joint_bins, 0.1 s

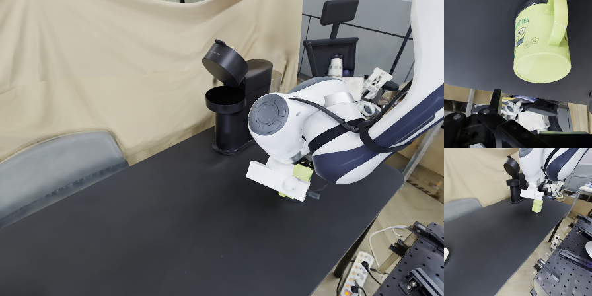R joints -25 5 27 -144 -69 134 131, 470 -94 178, 16 -62 -76, 96 29 -3, 84. Camera 175 404 663, 61 -48 -63, -62 -78 0

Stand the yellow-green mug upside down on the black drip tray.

done
